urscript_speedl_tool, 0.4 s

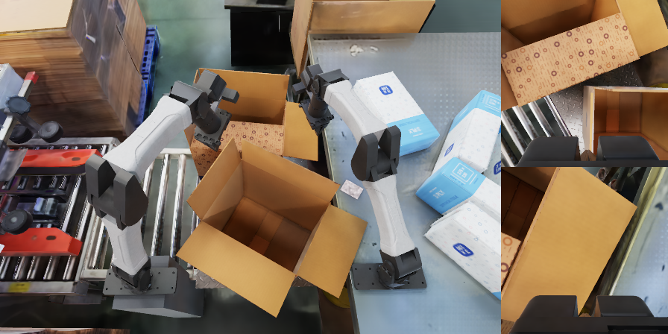R 236 843 594, 4 98 20, 93 -11 35, 0. L -99 733 460, 24 94 25, 89 -11 -45, 0. Camera 1212, 0 88 48, 100 0 0

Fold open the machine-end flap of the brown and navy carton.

speedl(in_tool([0.000, 0.000, 0.000, 0.00, 0.00, 0.00]), a=5) # right
rq_move(255) # right
speedl(in_tool([-0.118, 0.041, 0.004, -0.06, -0.47, -0.01]), a=5) # left
rq_move(255) # left
